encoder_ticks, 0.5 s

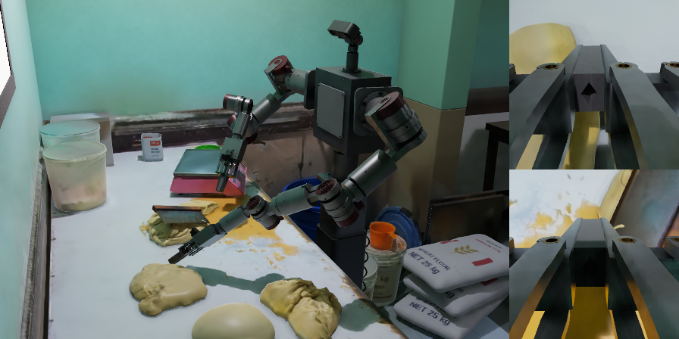R joints 144 -81 -112 -97 32 101 11, 435 -85 165, 46 39 -79, 64 -77 0, 0. L joints 36 78 -7 -44 -9 22 -42, 671 152 28, 70 -35 -62, -66 -63 -40, 0. Camera 943 1674 907, -32 -88 -34, -94 35 0
3684,1127,773,947,2410,3194,2178,0,2461,2938,1974,1547,1949,2303,1567,0

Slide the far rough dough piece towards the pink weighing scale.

3684,1127,773,947,2410,3194,2178,0,2530,2796,1919,1385,2006,2318,1567,0
